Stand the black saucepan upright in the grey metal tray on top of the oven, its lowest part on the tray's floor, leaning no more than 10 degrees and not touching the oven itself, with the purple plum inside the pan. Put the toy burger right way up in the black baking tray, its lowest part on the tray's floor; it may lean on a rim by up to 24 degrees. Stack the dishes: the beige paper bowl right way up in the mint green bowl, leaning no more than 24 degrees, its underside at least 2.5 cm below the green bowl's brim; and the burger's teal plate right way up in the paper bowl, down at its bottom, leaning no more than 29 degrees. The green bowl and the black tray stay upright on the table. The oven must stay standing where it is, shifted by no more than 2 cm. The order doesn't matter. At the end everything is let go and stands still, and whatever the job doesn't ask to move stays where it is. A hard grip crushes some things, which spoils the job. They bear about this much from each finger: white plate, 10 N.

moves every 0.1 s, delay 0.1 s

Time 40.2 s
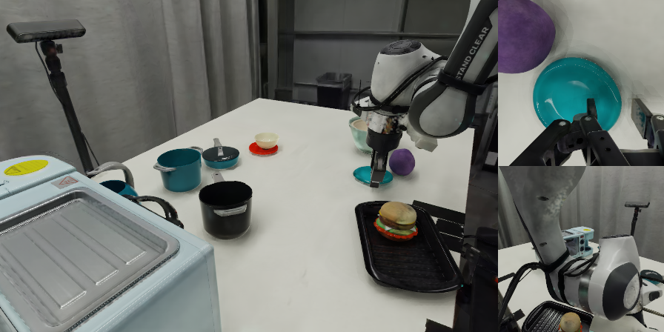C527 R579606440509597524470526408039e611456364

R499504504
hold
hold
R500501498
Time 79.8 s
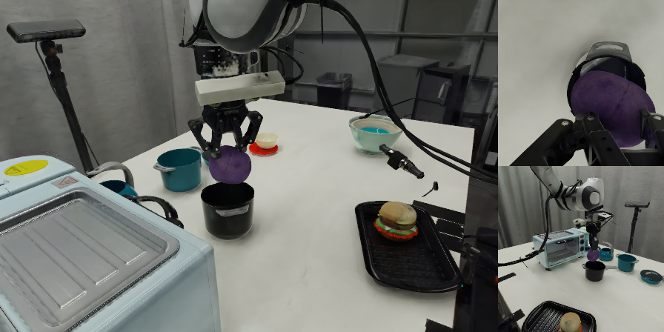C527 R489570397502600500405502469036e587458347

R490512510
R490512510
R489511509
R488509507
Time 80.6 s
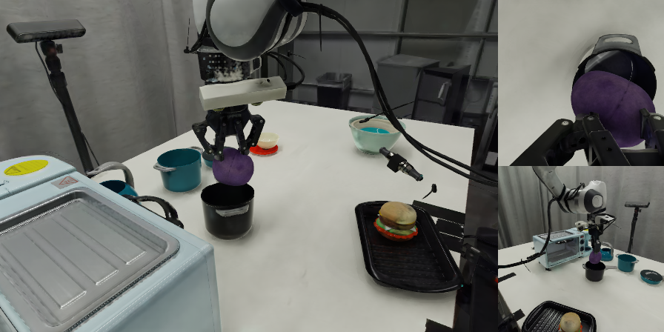C527 R490573400502600500405502470036e586460348

R491505501
R494503500
R497500499
R499498499
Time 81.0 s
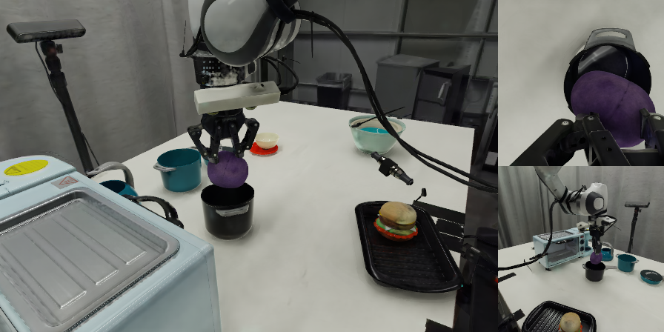C527 R487575401501600500405501470035e584462349

R501498498
R502498498
R503499498
R503499499
R503499499
R503499499
R503499499
R503499499
R503499499
R503499499
R503499499
R503499499
R503499499
R502498499
R502498499
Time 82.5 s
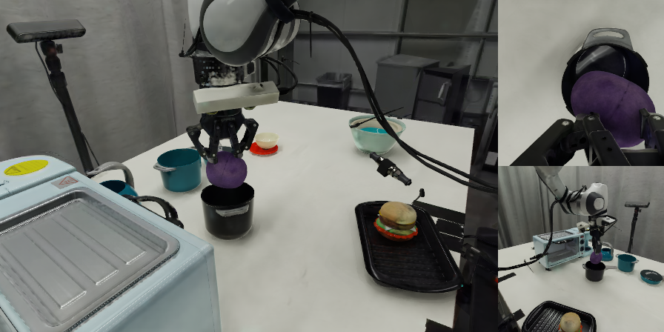C527 R487575400501600499405500470035e584462350

R501499499
hold
hold
hold
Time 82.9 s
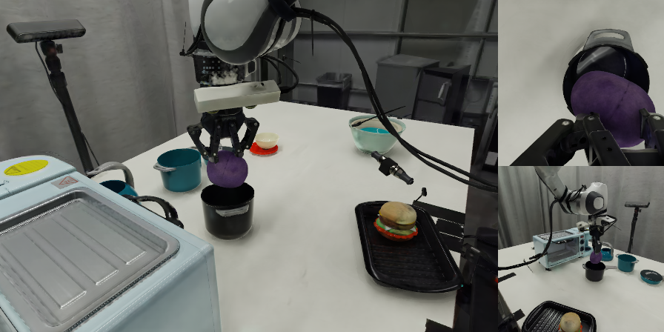C527 R487575400501600499405500470035e585462349

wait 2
R498511501
R497523503
R497535503
R495543504
R493544506
R492540507
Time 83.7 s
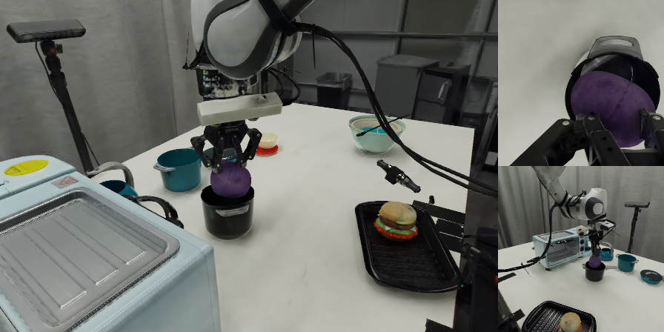C527 R489581399502600498405501470035e583463350

R492530507
R492524507
R492520507503500502490
R492518507503500502490
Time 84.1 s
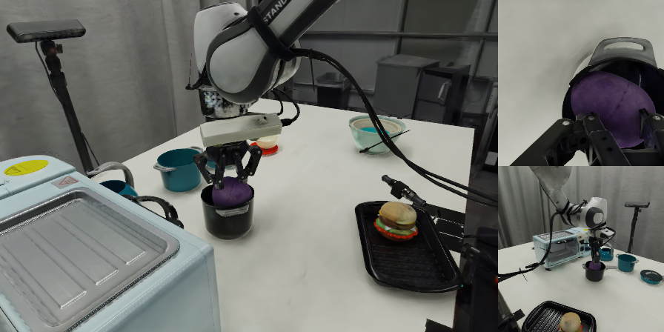C527 R489589399502600497405501470035e581466352

R493518506503500501490
R493517506
R493517506
R492516506
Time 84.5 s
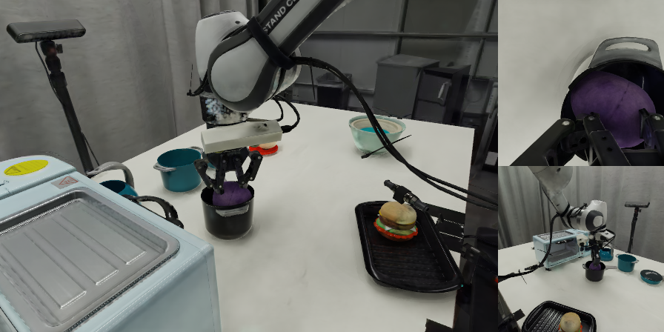C527 R489592399502600497405501470034e580467353

R493514505503499501490
R495512505503499501490
R495509505503500501490
R495508506503500501490
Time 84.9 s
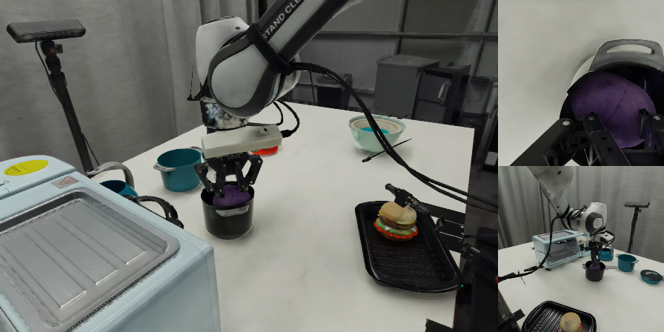C527 R489594399502600497405501470034e579468353

R494507506503500501540
R494507506503500501540
R494507506503500501540
R494507506503499501537
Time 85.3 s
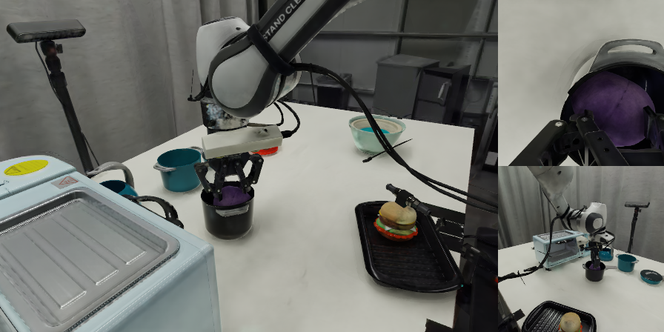C527 R489594399502600498405501470049e579468353

R495507505502499501528
R496506503502500500519
R497504503501500500510
R498502503
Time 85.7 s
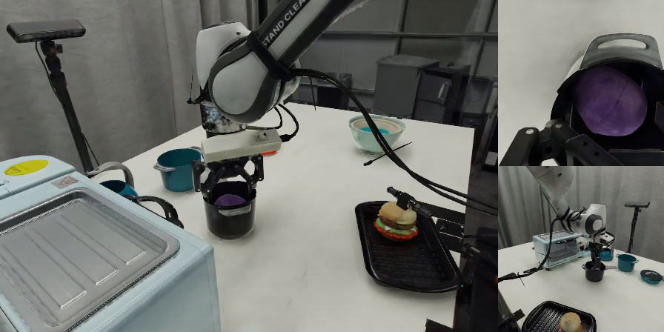C527 R488596400501600499405500469080e578469353

R498501503
R498501503
R499501502
hold
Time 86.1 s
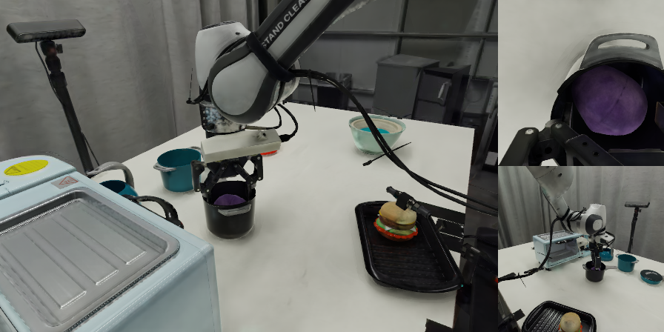C527 R487596400501600500405500469080e578469353

hold
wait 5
R500501499500500500493
R500501499500500500493
R500501499500500500494
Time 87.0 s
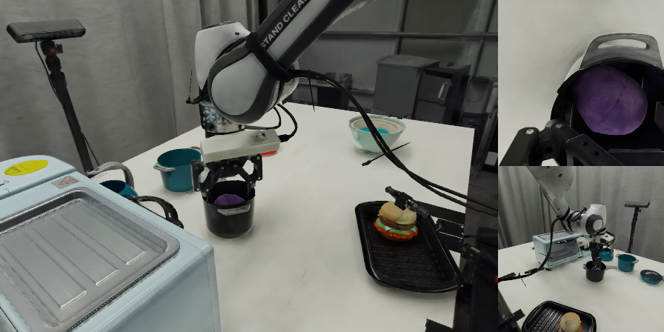C527 R487596401501600500405501470076e578469353

hold
R499496500
R499494500
R500500500
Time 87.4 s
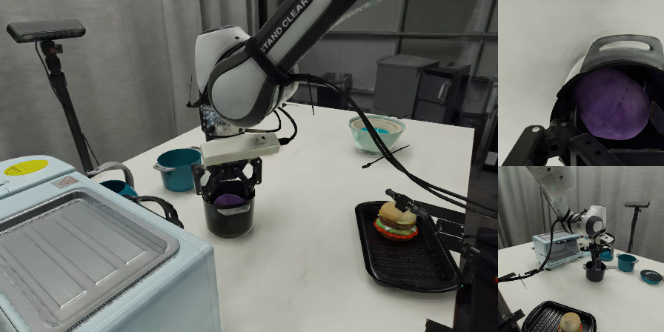C527 R487597401501600500405501470073e577470354

R500500500
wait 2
R501489500
R501478500
R503465500
R507454498
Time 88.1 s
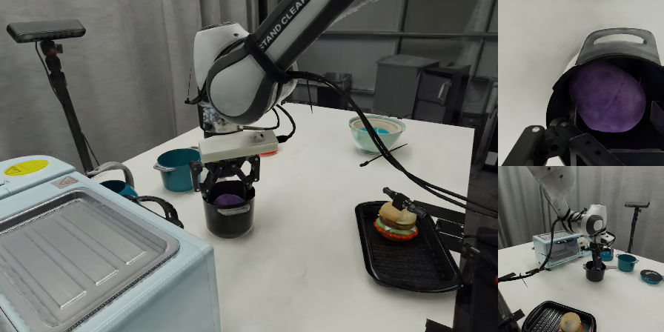C527 R486595402500600501405500470073e578469353

R519453499498501500500
R530456500498502500500
R536471499497502501460
R538483496496502501460
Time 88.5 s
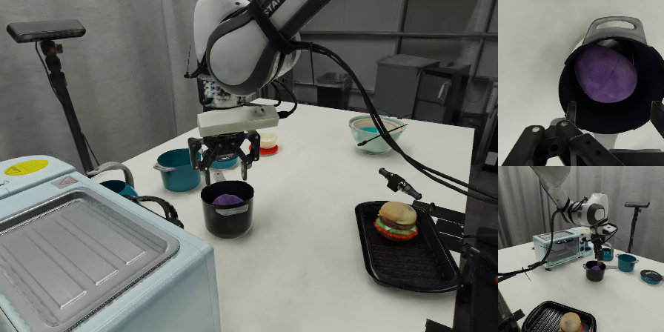C527 R487584404498600502404499471071e582465351

R534492493496501501460
R527496491496500501468
R522497491497499502478
R518496492497499502488
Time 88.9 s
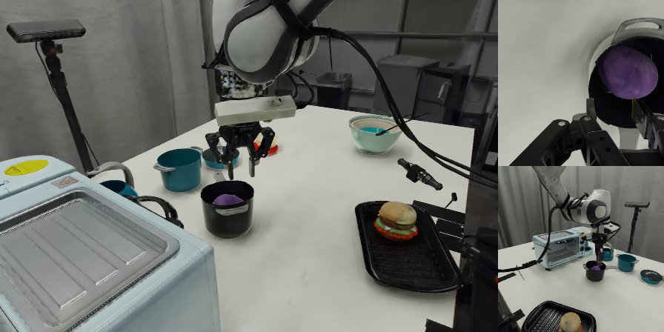C527 R495581405499600501403499474036e587461351

R518495493497499503500
R517495494497500503500
R516495494497500503500
R513495493498499502500
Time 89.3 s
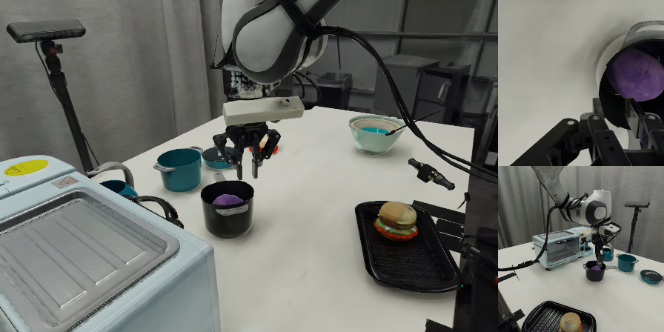C527 R497582406498600500403498474028e588459350

R510494492498499502500
R508494492498499502500
R507495492498499502500
R507495492498499502500
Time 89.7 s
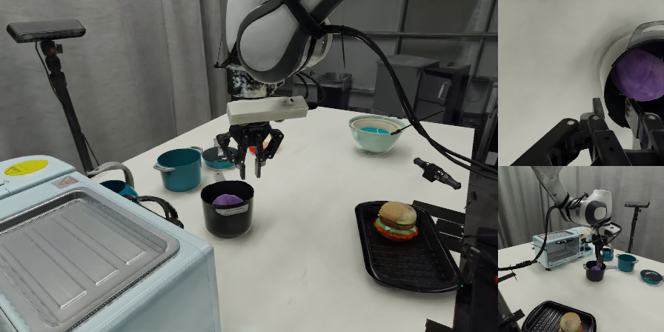C527 R499582406497600500403497475028e589458350

R507495493
R505496496
R503497498
hold
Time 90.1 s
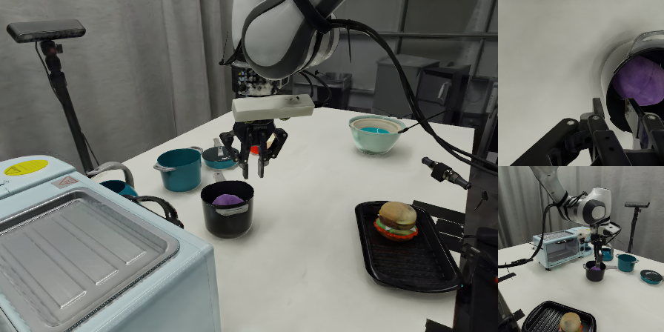C527 R500581404496600499404496474028e591457349

hold
R498502501
R498502501
R498502501
R498502501
R498502501
R498502501
R498502501
R498502501
R498502501
R498502501
R498501501
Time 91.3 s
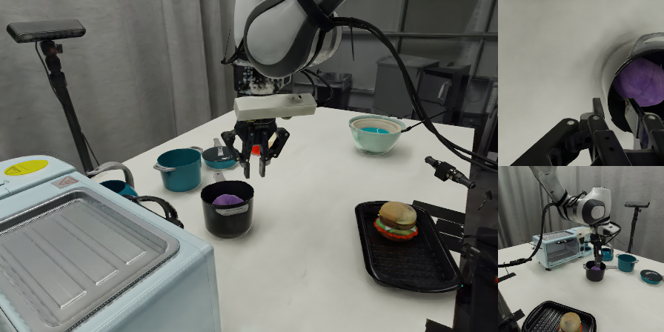C527 R501580404496600499404495474028e591456348

R498501501
R498500501
R498499501
hold
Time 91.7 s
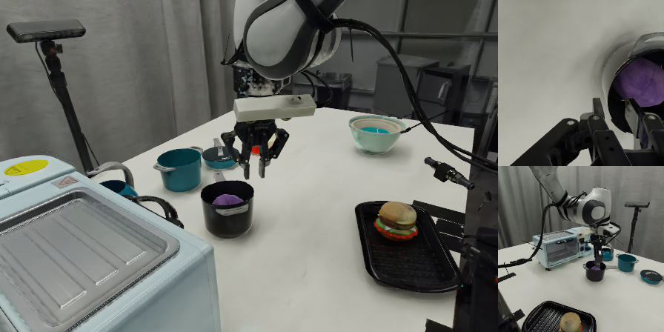C527 R501581404496600499404495474028e591457349

hold
hold
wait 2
R499511500
R497522501
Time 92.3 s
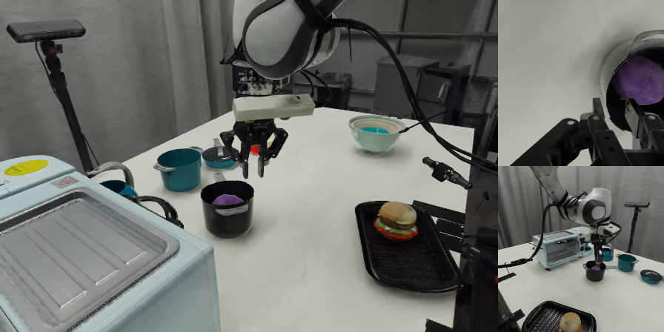C527 R500580404495600499404495474028e591457349

R496531502
R495537503
R495534503
R496529503
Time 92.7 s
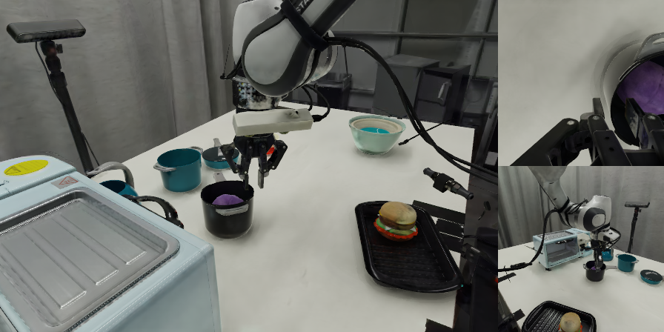C527 R500588404496600498403495474028e588460351

R498517502
R500507501
hold
R500498501
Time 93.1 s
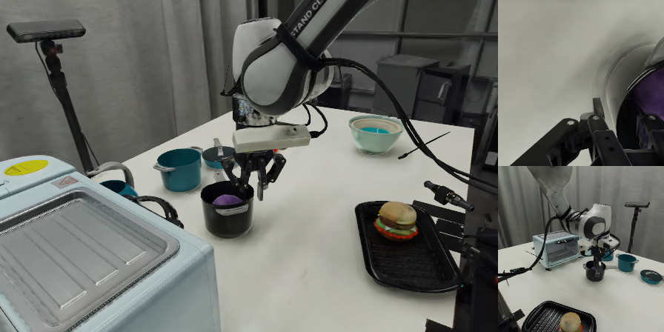C527 R500595404496600497403495474028e585463353

R501497501501499500471
R501498501501499500471
R501498500501499500475
R501498500501499500484
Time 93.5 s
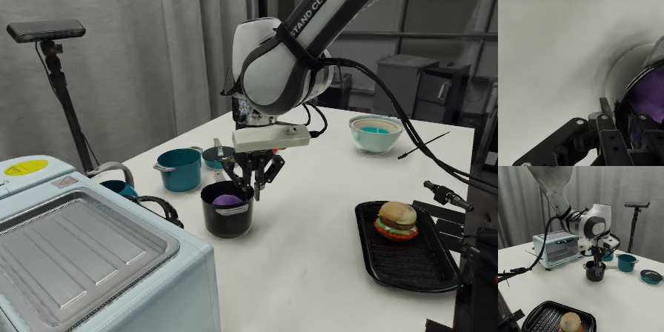C527 R499595404496600497403495474010e585463353

R502498500501499499494
R502498501501500499495
R503498501501500499495
R503498501
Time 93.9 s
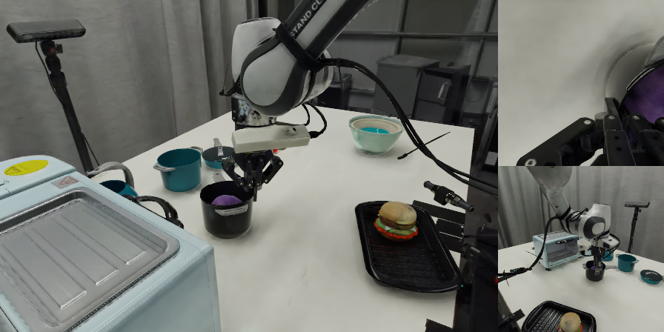C527 R499595404496600498404495474005e585463353

R503498501
R502498501
R502498500
R501486498
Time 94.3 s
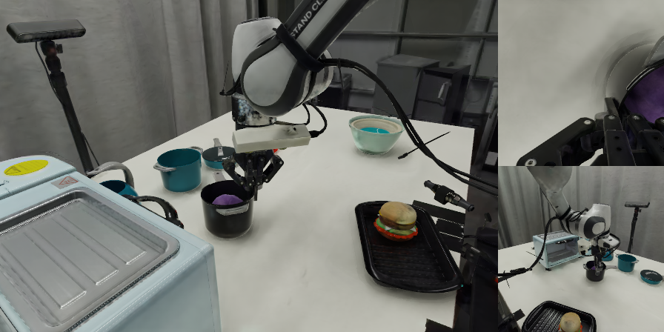C527 R499594405496600498404496473005e585463353

R500475497
R498455490
R496440484
R493431477499500499495
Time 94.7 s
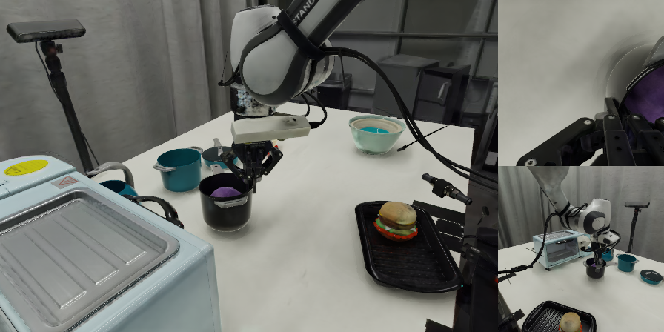C527 R499590405496600499404496473005e587461352

R490428472
R489430469
R488433468498500500495
R486436466
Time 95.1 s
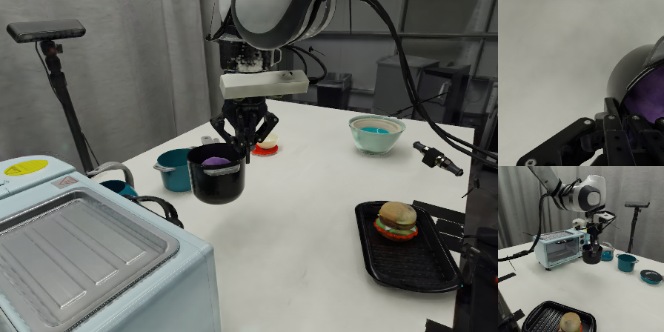C527 R496567398496600500404496472005e594453343

R484438464
R481443459498500500495
R478446454
R477457453498499499495
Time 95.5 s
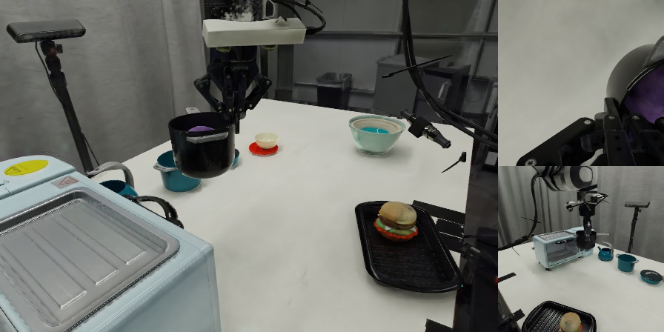C527 R492548388496600500405496470005e599449337

R477466455
R478475459
R478482461498499499495
R478486461
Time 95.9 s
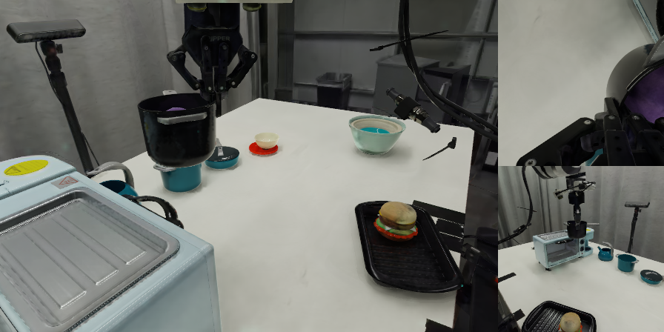C527 R486536374495600499405495469005e600448333

R477488460499499499495
R476492458
R474496457499499499495
R473499458
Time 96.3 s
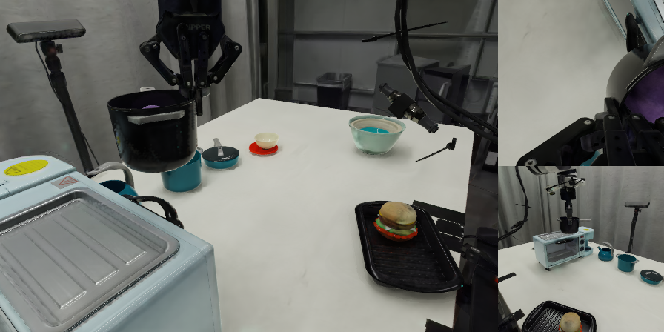C527 R481532362495600499406495467005e599448331

R472502458498499499495
R471504458498499498495
R470505458498498498495
R471505460
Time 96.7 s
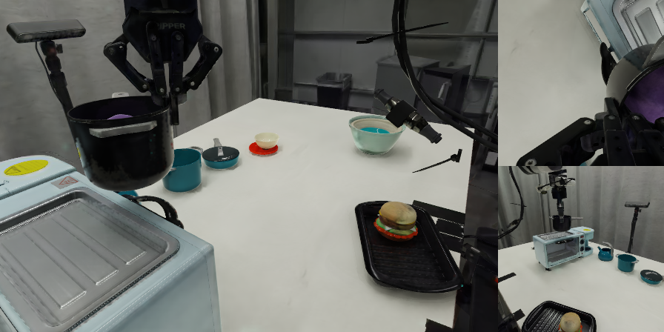C527 R475531348495600499406495465005e597449329

R473505465
R476504470
R478504476499500499495
R481503480
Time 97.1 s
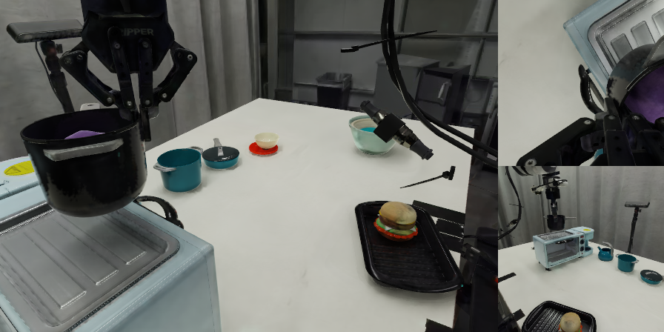C527 R470531338495600499407495463005e593450328

R484504485
R486504487
R487504489
R487504489
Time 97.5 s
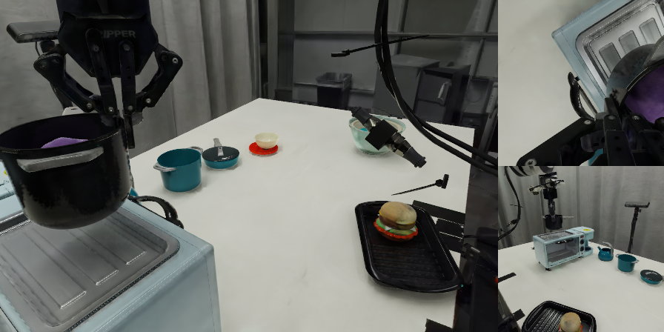C527 R467531333495600500407495463005e591451327

R487504488
R487504488498500498495
R488504489
R489505492
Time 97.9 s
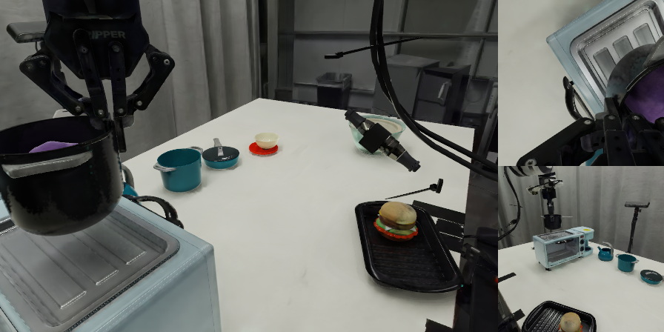C527 R466531331495600499407495463005e589452327

R491505495
R492505496
R493504497
R493504497
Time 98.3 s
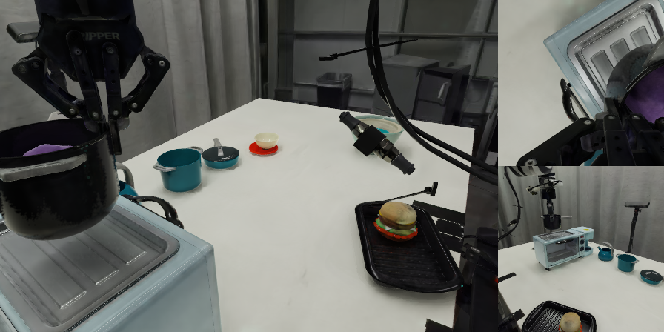C527 R465531330495600499407495462005e588453327

R493504497
R494503499
R497502500
hold
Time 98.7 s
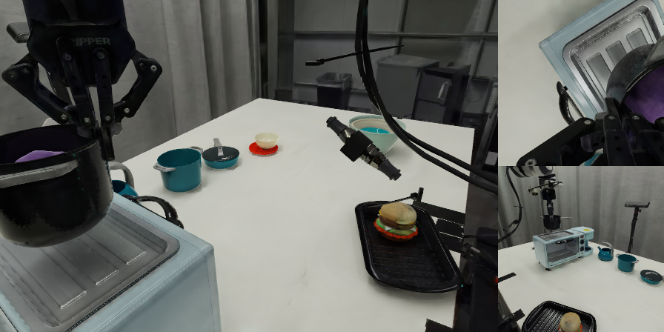C527 R463533329497600498407496463005e586454327

hold
R502498500
R502498499
R502499499
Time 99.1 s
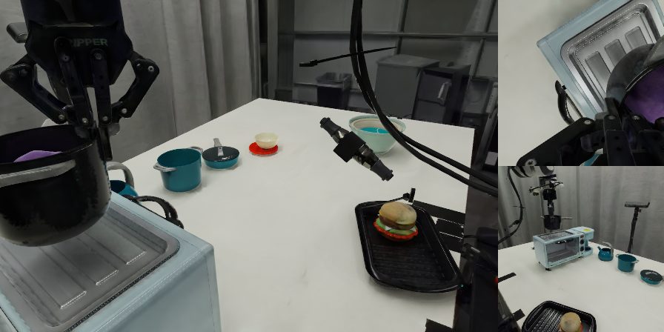C527 R463533329497600498407496463005e585455328

R502499500
R502500500
R502500500
R502500500
R502500500
R502500500
R502500500
R502500500
R502500500
R502500500
R502500500
R502499501
hold
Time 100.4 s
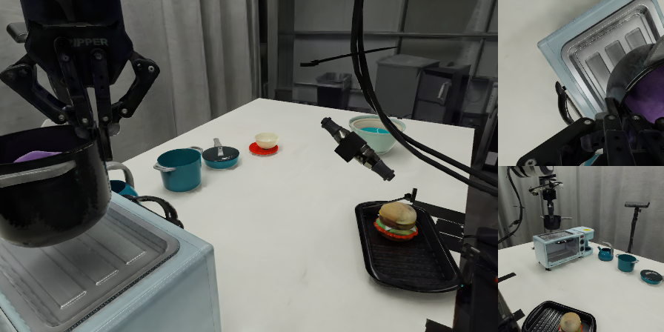C527 R463533329497600498407496463005e586455328

hold
hold
hold
hold
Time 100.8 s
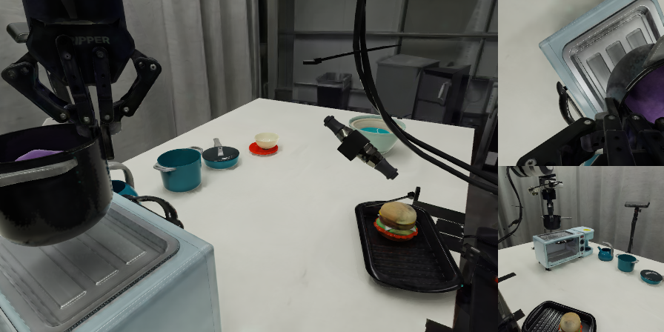C527 R464532329497600498407496463005e586454328

hold
R498511502
R497521503
R496528503
R495531502
R494529501
